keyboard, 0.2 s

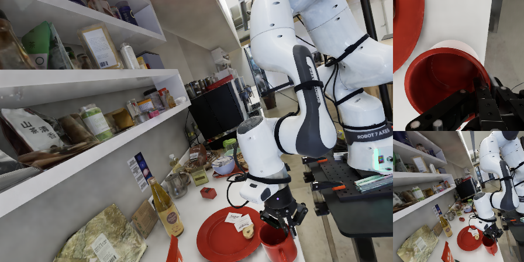R 99 461 461, 2 100 1, 97 -2 -24, 6. Camera 531, -8 19 98, 93 37 0

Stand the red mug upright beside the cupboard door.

> z37
